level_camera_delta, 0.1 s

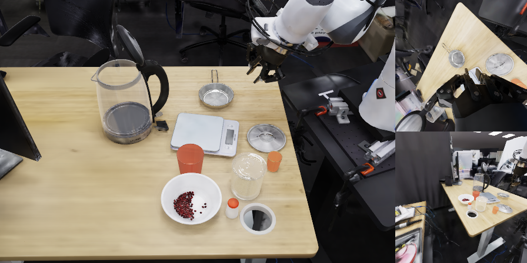R 168 688 878, -27 91 32, 60 42 -68, 29. Camera 874, 0 73 69, 100 0 0

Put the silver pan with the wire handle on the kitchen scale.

R476564523503491505499
